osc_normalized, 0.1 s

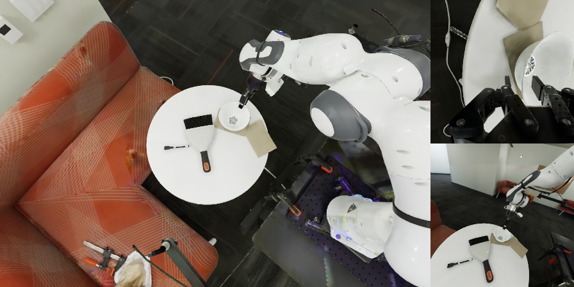R 577 -164 67, -3 52 -85, -6 85 52, 39. Camera 414 239 998, 15 -18 -97, -77 -64 0

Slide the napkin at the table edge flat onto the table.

[-0.069, 0.014, 0.053, -0.062, -0.005, -0.010, 0.10]
